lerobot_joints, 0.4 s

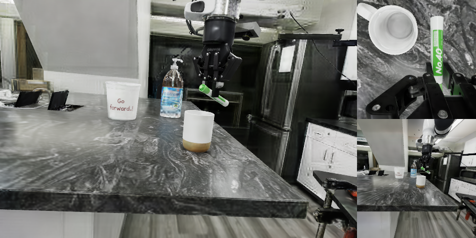R joints -9 5 6 -123 0 127 -62, 551 -30 182, 0 1 -100, -85 53 0, 16. Camera 498 527 211, 23 -96 -19, -96 -25 9
{"j1.pos": -9.0, "j2.pos": 5.2, "j3.pos": 5.8, "j4.pos": -122.5, "j5.pos": -0.5, "j6.pos": 127.5, "j7.pos": -61.6, "grip.pos": 19}

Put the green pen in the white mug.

{"j1.pos": -16.3, "j2.pos": 4.7, "j3.pos": 4.1, "j4.pos": -122.8, "j5.pos": 28.0, "j6.pos": 130.9, "j7.pos": -91.0, "grip.pos": 0}
